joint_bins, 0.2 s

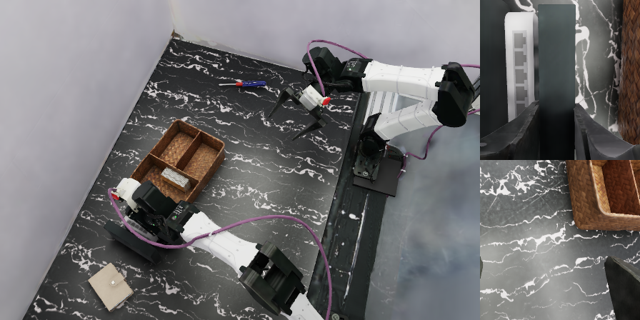R joints -9 58 37 -24 -63 -67, 270 -209 180, 46 83 -33, 86 -31 41, 90. L joints -19 127 106 -24 -6 -5, 549 140 95, 68 -13 -72, -19 -98 0, 24. Camera 193 420 1166, 14 -44 -89, -95 -31 0

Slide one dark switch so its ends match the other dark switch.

128 128 128 128 128 128 255 127 129 140 117 128 127 0
